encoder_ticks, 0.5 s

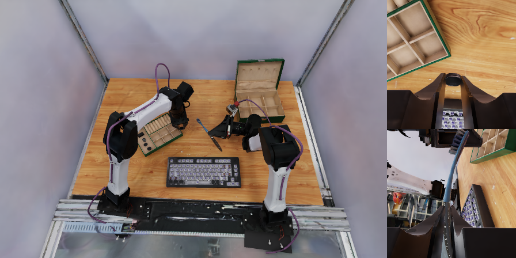R joints 14 122 51 76 -73 78, 334 -44 124, 5 100 2, 28 1 -96, 9. L joints -29 117 99 -59 -7 -46, 372 101 87, 25 0 -97, 30 -95 7, 19. Camera -146 -47 954, 50 9 -86, 13 -99 -3
2206,3436,2627,2911,1218,2936,9,1720,3377,3178,1376,1968,1530,19

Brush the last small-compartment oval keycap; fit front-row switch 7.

2212,3441,2629,2917,1220,2936,0,1700,3320,3204,1440,2103,1795,0
